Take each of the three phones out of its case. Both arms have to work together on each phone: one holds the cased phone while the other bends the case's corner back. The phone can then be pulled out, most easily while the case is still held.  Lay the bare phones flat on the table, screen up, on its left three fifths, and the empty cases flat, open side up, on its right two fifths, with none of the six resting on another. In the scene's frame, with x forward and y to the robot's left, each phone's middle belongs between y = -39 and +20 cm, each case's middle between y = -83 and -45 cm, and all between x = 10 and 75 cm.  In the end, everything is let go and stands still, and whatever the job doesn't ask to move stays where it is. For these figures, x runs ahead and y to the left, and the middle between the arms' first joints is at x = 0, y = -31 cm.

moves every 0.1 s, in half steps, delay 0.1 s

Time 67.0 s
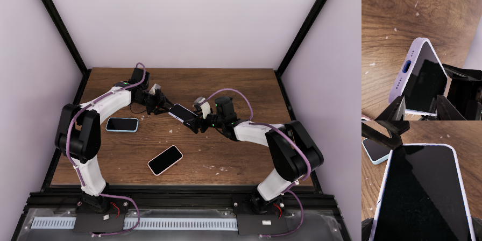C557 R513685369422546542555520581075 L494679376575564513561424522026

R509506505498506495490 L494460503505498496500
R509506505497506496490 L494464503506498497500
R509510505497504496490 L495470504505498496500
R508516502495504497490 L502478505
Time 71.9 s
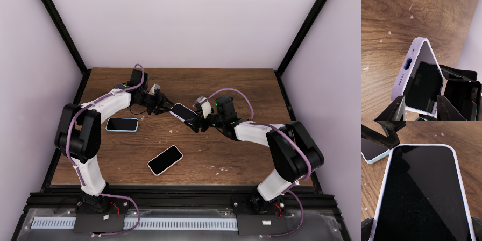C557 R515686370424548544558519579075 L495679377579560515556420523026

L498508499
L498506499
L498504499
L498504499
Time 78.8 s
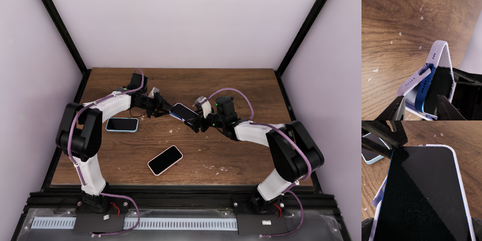C557 R515686370424547545558519579075 L493684377578560514556421525026

L505484498
R500504496 L502492501
R502506496 L497500505
R502504496 L497500505
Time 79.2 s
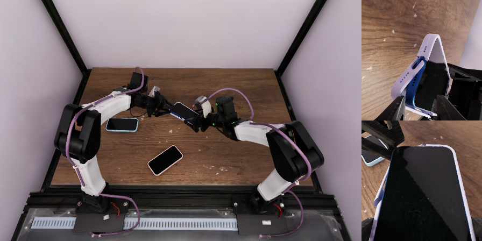C557 R515685371424546545558518579075 L495681376579559515556420522026

R502506496 L497500505
R502506496 L497500505
R502506496 L498500504
R502504496 L498500504
R502506496
R502504496
R502504496 L491500504502500501500
R502506496 L484500505504500502500
R502504496 L483466507
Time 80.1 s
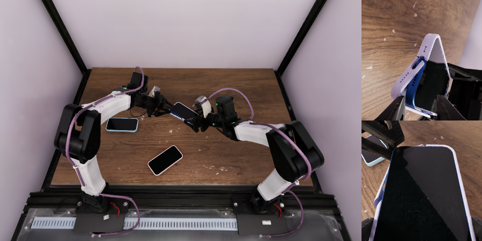C557 R515685371424546545558518579075 L494681376579560514556420522026

R501504498 L483432511
R501504498 L485434510
R504510500 L489446512507498499500
R506524497492502494490 L491466509510498498500
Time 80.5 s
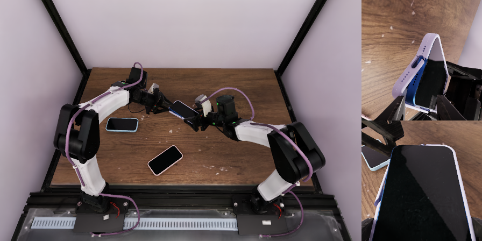C557 R514682371422543546557517581075 L493676376578562512558422524026

R506528497490502493490 L491472509511498497500
R506526497492502494490 L493470510511498497500
R503512504 L494470511511500497500
R500498509 L498476508511500497500
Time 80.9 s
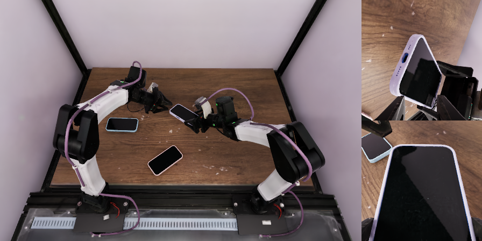C557 R515687369424549543558521579075 L492675377578561514557422524026

R497490510508502502490 L500484504508500497500
R498488508508500502490 L502496501
R496486507508500502490
R494486506507500504490 L500510500
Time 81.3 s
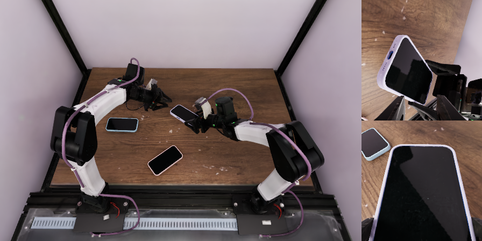C557 R515687370425549543559520578075 L492672378579560516556420520026

R495488504505500503490 L499512497
R496490503 L499512497
R497496501 L500512496
L500512496
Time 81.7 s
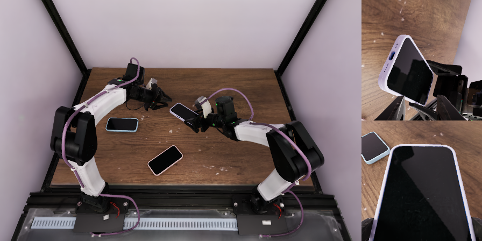C557 R515686370424547545558519579075 L492671378579559517556420519026

L498512495
L499510497
L499508497
L500506500
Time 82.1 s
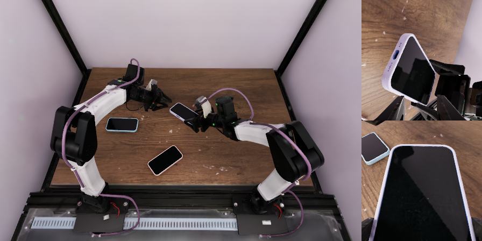C557 R515685371424547545558519579075 L492672378579560516556420520026

L500504500
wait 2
L504516502494500499500
L505526503489502499500
L505528503489502499500
L508530502491500500500
L510520503
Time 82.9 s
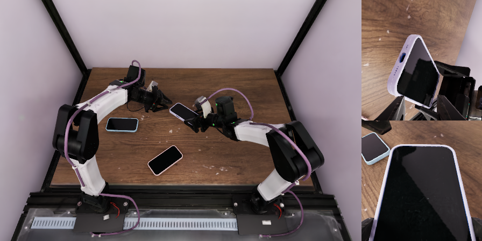C557 R515685370424547545558519579075 L492676378578561514557421523026

L511514501
L511518501
L509524500
L512526499
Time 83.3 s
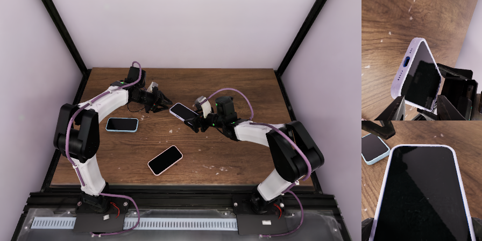C557 R515685370424547545558519579075 L493677378579560514556421523026

L512526499
L512520499
L511514501
L509510500
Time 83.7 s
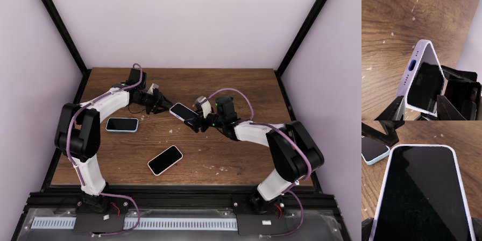C557 R515685370424547545558519579075 L493679378579560514556420524026

L510510498
L508510497
L508512497
L505510498
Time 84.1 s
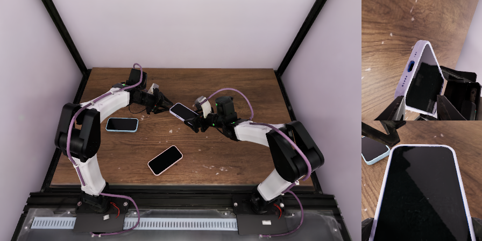C557 R515686370424547545558519579075 L494679378579560514556420524026

L504510497
L504506497
R498496499 L501504498
R498494499
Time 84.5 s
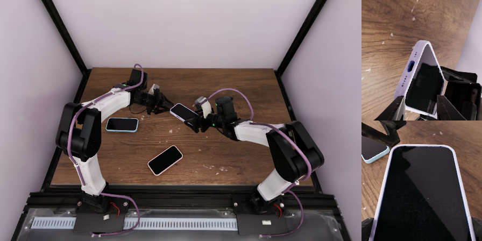C557 R515686370425548545559519579075 L494680378579560514556421524026

R498494499
R497494501
R497494501 L495494497498502499500
R497494501 L488484496496504498500
R497494501 L488468496496504498500
R497494501 L487454500496504498500
R497494501 L490452502
R499496502 L493456505502504496500
L492470503
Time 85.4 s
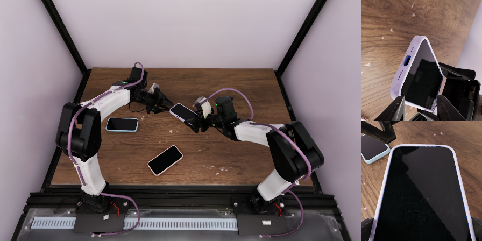C557 R515686370424548544558519579075 L494678377578561512557422525026

L492472503
L493472505503502495500
L494470508503502495500
L493472510505502496500
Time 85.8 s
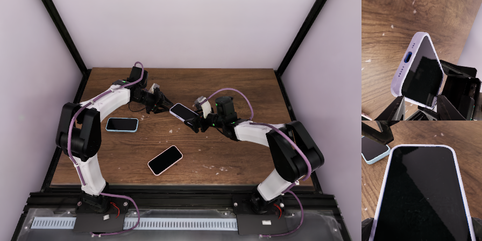C557 R515686370424548544558519579075 L494677377578561510558422526026

L494480506
L497494501
hold
hold
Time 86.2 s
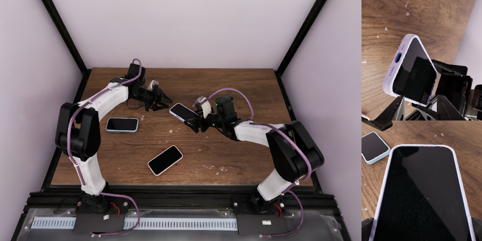C557 R515686370424548544558519579075 L493674378579560511556421524026

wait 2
L499508497500496500500
L500516496503494499500
L502522496
L505520498
L509506505507496499500
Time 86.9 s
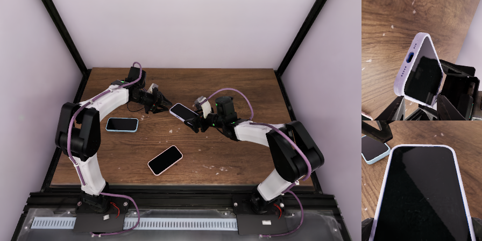C557 R515686370424548544558519579075 L492678377579560510556422527026

L510504507507496499500
L509510505506496501500
L511516501
L509518500
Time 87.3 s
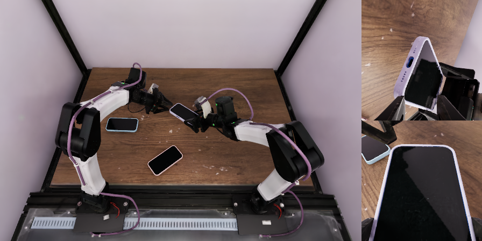C557 R515686370424548544558519579075 L493679377580559512555420525026

L506514501
L505512503
L503510504
L503510504
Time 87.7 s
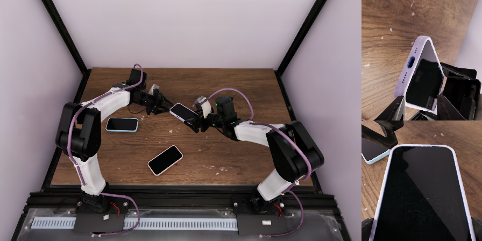C557 R515686370424548544558519579075 L494679377580559512555420525026

L503510504
L503510504
L501510503
L502508501
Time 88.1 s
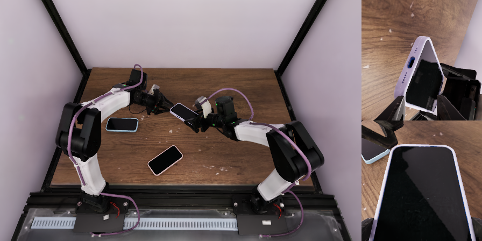C557 R515686370425548545559519579075 L494680377580559513555420525026

R496496498 L500504500
R496494498
R495494497
R495494497
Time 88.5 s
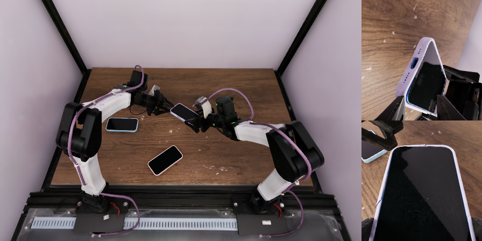C557 R516686371425549545560519578075 L494681378579560514556421525026

R495494497 L500496500
R495494497 L500496500
R495494497 L500496500
R495494497 L500496500
R495494497 L500496500
R496494498
R496496498
R496496498
R496496498
R496496498 L493492496506504494500
R496496498 L487484495510506489500
R496496498 L486470497510506489500
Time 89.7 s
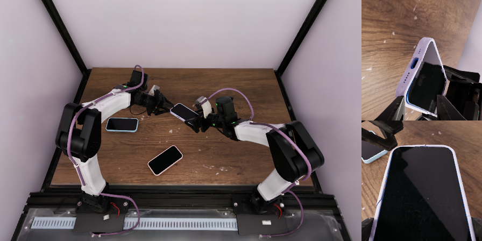C557 R515686370425548545559519579075 L494681377579560515556420524026

L491456500507506490500
L495462502505504491500
R504504502 L496472503501504494500
R506508501 L498476504501504494500
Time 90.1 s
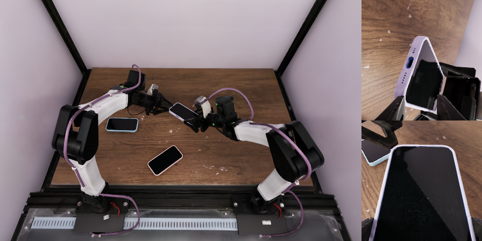C557 R514685370423546544557519580075 L493678377580557515554419521026

R506508501 L498476504501504494500
R508508502 L498476504501504494500
R506508501 L498476504501504494500
R506508501 L500480504
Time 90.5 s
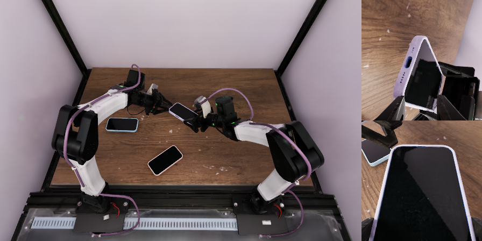C557 R514685370423546544557519580075 L493677377581557515554418521026

R508508502 L500488500
R508508502 L501496498
R508508502
R508508502
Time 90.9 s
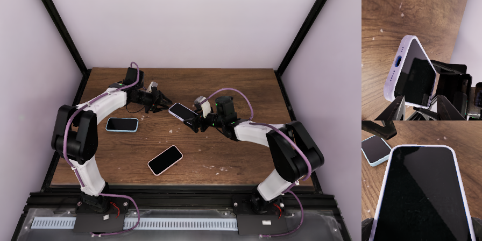C557 R514685370423546544557519580075 L493675377582555514552417520026

R506508501
R505508503
R504504502
R504502502
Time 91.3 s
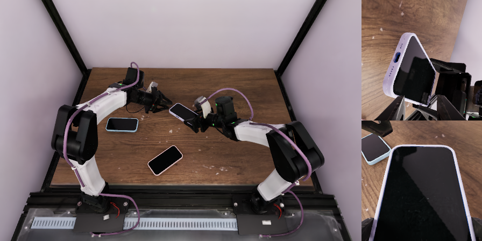C557 R515685370424547544558519579075 L493675377582555514552417520026

hold
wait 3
L499508502496496507500
L500512504493492512500
L503520504493492512500
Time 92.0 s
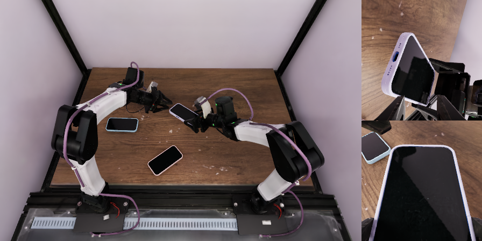C557 R515686370424548544558519579075 L493674377582555514553417520026

L504530502493494510500
L504536497493494510500
L506540497492496507500
L509546496492496507500
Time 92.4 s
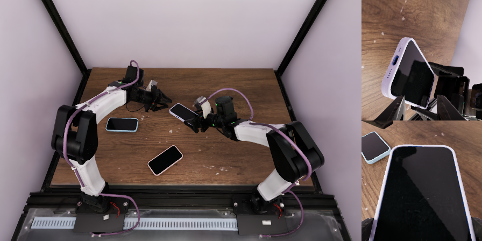C557 R515686370424548544558519579075 L492674378581557516554418521026

L512550495493498505500
L511550497494498506500
L507548495494498506500
L506546494494496508500
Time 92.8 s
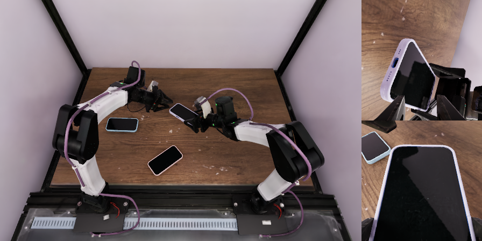C557 R515686370424548544558519579075 L493675378581557516554418521026

L503544495492496507500
L504542493492496507500
L502542492493498505500
L502538492493498505500
